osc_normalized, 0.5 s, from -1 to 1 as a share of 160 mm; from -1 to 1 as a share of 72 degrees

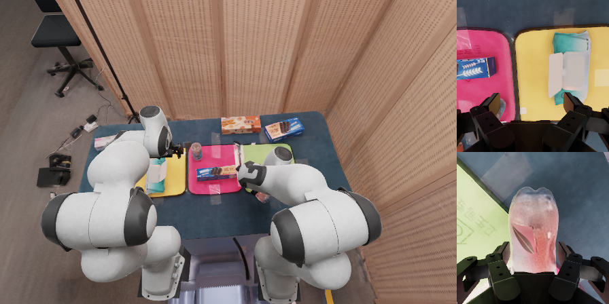R 318 -166 100, -1 18 -98, -81 58 11, 61. L 419 250 194, 0 0 -100, -8 100 0, 83. Camera -122 -37 1183, 50 1 -86, 3 -100 0

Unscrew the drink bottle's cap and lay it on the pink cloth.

[0.134, -0.050, 0.068, 0.140, -0.074, 0.044, 0.49, 0.012, -0.357, 0.148, 0.000, -0.001, 0.004, -0.69]
